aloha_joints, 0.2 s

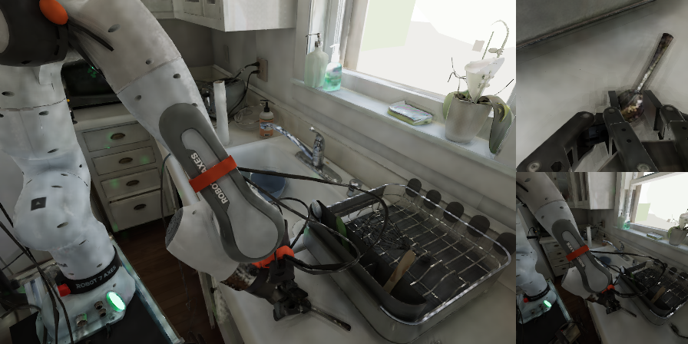R joints -19 6 -33 -146 150 160 25, 302 -406 15, 53 -48 -70, -67 -74 -1, 30. Camera -14 -593 589, 58 60 -55, 72 -70 0
[-0.334, 0.106, -0.579, -2.555, 2.621, 2.795, 0.444, 0.34]

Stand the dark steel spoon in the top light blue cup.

[-0.362, -0.103, -0.619, -2.691, 2.448, 2.806, 0.415, 0.00]
